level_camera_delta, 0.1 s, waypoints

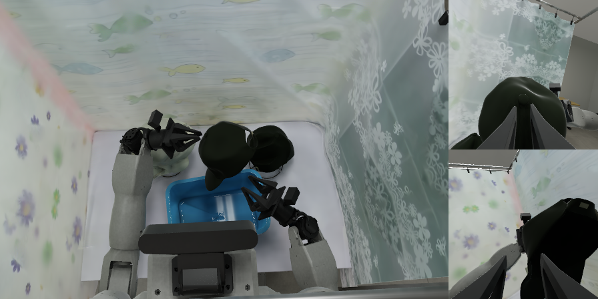R 72 983 277, -76 -39 52, 45 27 85, 40. L -73 958 411, 91 -40 -9, -19 -21 -96, 16. Camera 1408, 0 93 36, 100 0 0

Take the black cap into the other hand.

R489502503500501500501 L495487508499501495484
